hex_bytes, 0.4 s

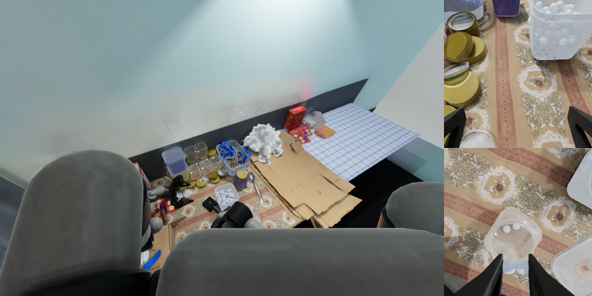R -9 677 217, -22 96 20, 67 0 74, 22. L -167 714 383, 81 52 27, 31 0 -95, 89. Base. Camera 804, -1 72 69, 100 1 0

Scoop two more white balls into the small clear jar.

7DF7DF88D7F980E7DEC71800800800800800800013800800800
